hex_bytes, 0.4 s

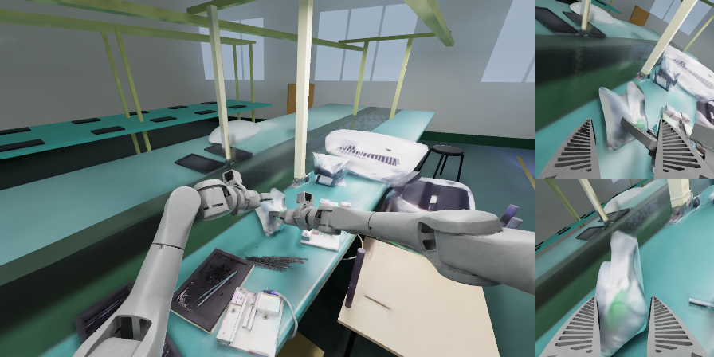R 48 582 782, -42 52 74, 88 42 20, 85. L -43 451 695, 27 55 79, 91 -41 -3, 107. Base. Camera 643, 0 45 89, 100 1 0

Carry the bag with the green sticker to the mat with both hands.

8027F180180080880614C80080080080080080018A800800800
